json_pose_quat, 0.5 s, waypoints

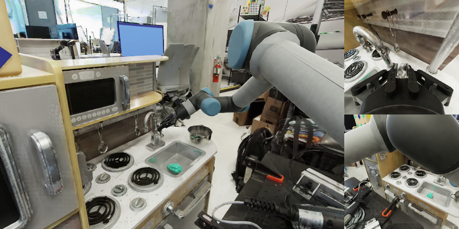R 835 -233 154, 50 65 -57, 71 -68 -16, 25. Camera 223 390 562, 61 -71 -36, -75 -66 3
{"arm": {"position": [0.835, -0.233, 0.154], "rotation": [0.243, -0.829, -0.315, -0.393], "gripper": 0.025}}

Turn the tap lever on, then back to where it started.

{"arm": {"position": [0.871, -0.230, 0.123], "rotation": [0.348, -0.884, -0.058, -0.306]}}
